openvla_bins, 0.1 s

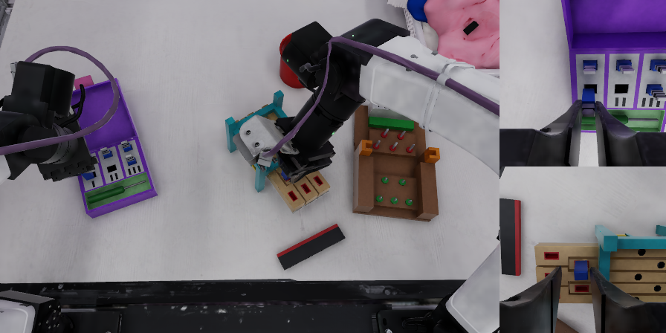R 63 6 639, -48 63 61, -53 -76 36, 29. L -290 -1 673, -20 -1 98, 93 -33 18, 13. Camera 699, 1 -40 -92

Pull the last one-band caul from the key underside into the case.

128 128 128 128 128 128 81 128 129 130 128 128 128 0
